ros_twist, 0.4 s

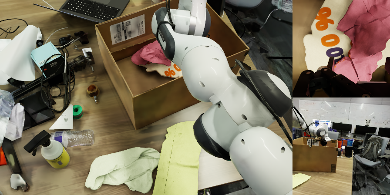R 805 69 120, 15 3 -99, 96 23 16, 87. Camera 93 372 996, 50 -11 -86, -23 -97 0

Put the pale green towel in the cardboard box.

twist: {linear: {x: -0.045, y: 0.058, z: 0.242}, angular: {x: 0.01, y: 0.01, z: 0.07}}
gripper: {position: 0.088}
